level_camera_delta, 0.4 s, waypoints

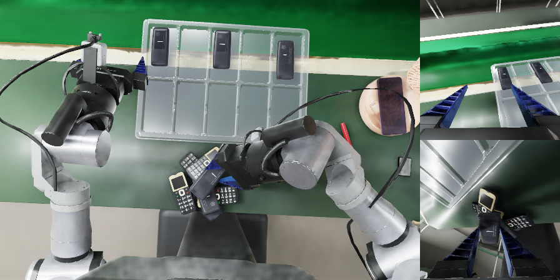R 13 778 -42, -56 82 -12, 66 36 -66, 47. L -214 727 240, 14 57 81, 98 2 -18, 103. Camera 854, 0 100 5, 100 0 0

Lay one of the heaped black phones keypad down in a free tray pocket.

R521464532502480489483
